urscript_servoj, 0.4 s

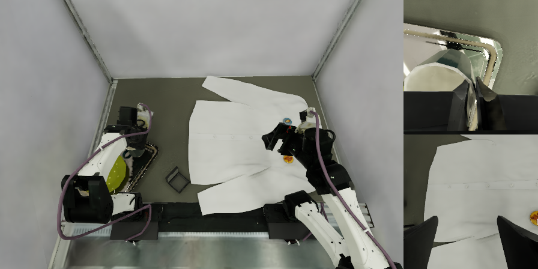R joints 17 31 43 -38 1 26, 216 -228 245, 86 25 -44, 7 -92 -39, 87. L joints -3 71 48 -39 2 15, 268 301 105, 46 -5 -89, -29 -95 -9, 8. Camera -176 13 949, 50 3 -86, 1 -100 -3
servoj([0.2903, 0.5393, 0.7452, -0.6603, 0.0126, 0.4489]) # right
rq_move(0) # right
servoj([-0.0455, 1.2460, 0.8300, -0.6816, 0.0330, 0.2668]) # left
rq_move(233) # left

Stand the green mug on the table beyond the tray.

servoj([-0.0552, 1.2620, 1.0275, -0.8683, 0.0330, 0.2645]) # left
rq_move(255) # left
